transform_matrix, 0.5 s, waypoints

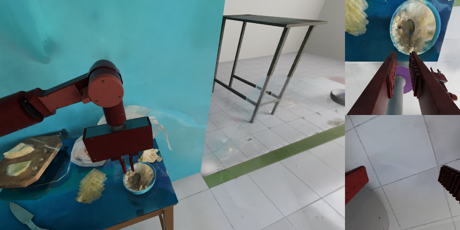R 374 -380 -426, 23 3 -97, 1 -100 -3, 92. L 642 136 151, 0 0 -100, 31 -95 0, 15. Base. Camera 322 0 567, 82 0 -57, -1 -100 -1
right matrix: 0.972 0.006 0.234 0.374 -0.002 -1.000 0.031 -0.380 0.234 -0.031 -0.972 -0.426; gripper: 0.092
left matrix: 0.950 0.311 -0.003 0.642 0.311 -0.950 0.002 0.136 -0.002 -0.003 -1.000 0.151; gripper: 0.015
base: 0.000 0.000 0.000

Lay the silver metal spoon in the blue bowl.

right matrix: 0.972 0.007 0.233 0.374 -0.001 -1.000 0.031 -0.380 0.233 -0.031 -0.972 -0.426
left matrix: 0.951 0.310 0.001 0.640 0.310 -0.951 0.001 0.139 0.002 -0.001 -1.000 0.159
base: 0.000 0.000 0.001
